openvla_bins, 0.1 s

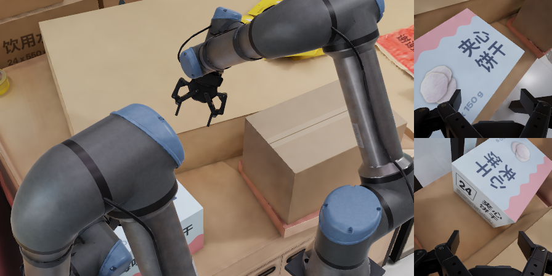R -42 -48 1727, -32 91 27, -95 -33 -2, 87. L -195 197 1492, 28 18 94, 96 4 -29, 88. Camera 1311, 0 -70 -71

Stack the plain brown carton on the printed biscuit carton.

131 125 127 128 129 128 254 131 125 127 128 127 129 255
